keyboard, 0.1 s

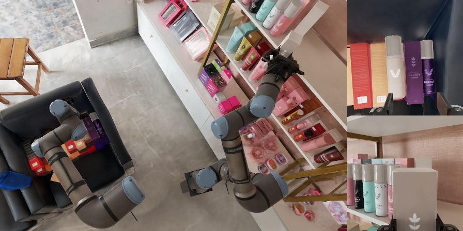R 537 642 580, 48 1 88, 88 1 -48, 47. L -406 1212 451, -2 98 18, 88 -7 47, 61. Camera 1520, 11 92 39, 99 -12 0

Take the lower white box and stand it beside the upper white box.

R> d9 r5 s3 e1 x41 L> a1 f12
